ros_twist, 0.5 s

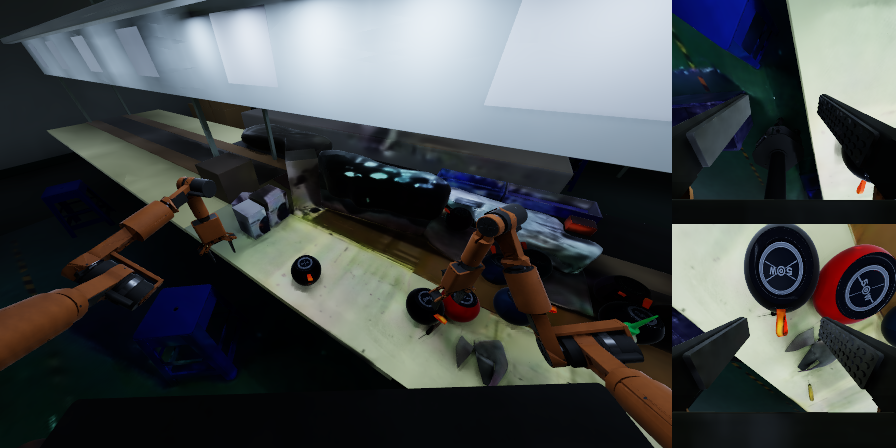R 406 -338 152, 0 0 -100, 24 -97 0, 73. L 646 455 147, 1 0 -100, 63 -77 0, 70. Base. Camera 53 -2 789, 77 0 -64, -2 -100 -3

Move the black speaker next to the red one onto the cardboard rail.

right_twist: {linear: {x: 0.002, y: 0.002, z: -0.066}, angular: {x: 0.00, y: 0.00, z: -0.01}}
right_gripper: {position: 0.073}
left_twist: {linear: {x: 0.000, y: 0.001, z: 0.000}, angular: {x: 0.00, y: 0.00, z: 0.00}}
left_gripper: {position: 0.073}
cmd_vel: {linear: {x: 0.000, y: 0.000}, angular: {z: 0.000}}
